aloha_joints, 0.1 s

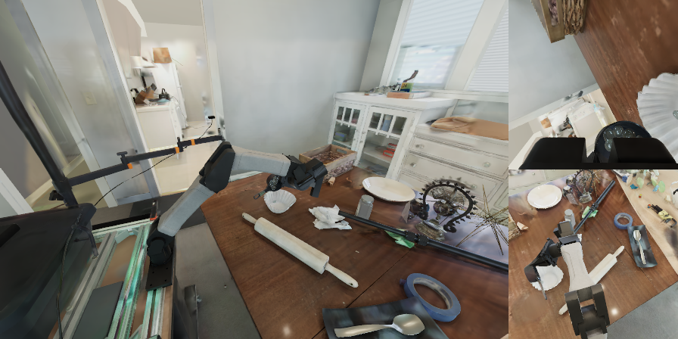R joints -2 137 120 -45 -62 48, 504 146 159, 25 87 -42, -40 -31 -87, 2. Camera 184 -478 555, 27 84 -47, 95 -32 -3
[-0.038, 2.400, 2.092, -0.780, -1.074, 0.837, 0.03]

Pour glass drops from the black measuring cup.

[-0.068, 2.457, 2.046, -0.695, -1.210, 0.924, 0.00]
